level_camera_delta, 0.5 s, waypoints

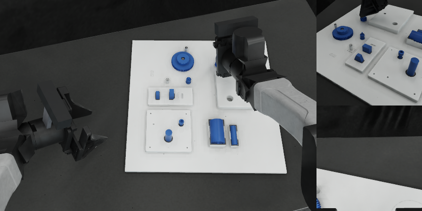R 162 730 487, -19 54 82, 98 0 22, 12. L -148 673 273, 78 41 48, 53 -1 -85, 73. Camera 763, -1 90 44, 100 1 0

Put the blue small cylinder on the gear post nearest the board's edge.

R466430528507494501488 L500500500
